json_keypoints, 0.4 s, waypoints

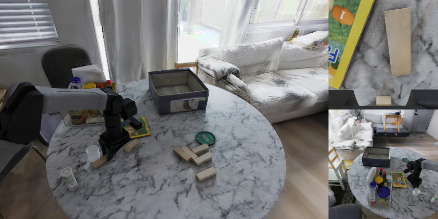R 413 -55 13, -7 1 -100, -16 -99 0, 27. Camera 148 -518 583, 67 47 -58, 58 -81 1
{"arm": {"points": [420.7, -56.3, 132.5, 416.5, -31.8, 12.8, 409.0, -77.8, 12.7]}}

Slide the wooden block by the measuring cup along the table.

{"arm": {"points": [423.7, -59.0, 144.0, 421.0, -47.9, 24.1, 417.7, -67.6, 24.0]}}
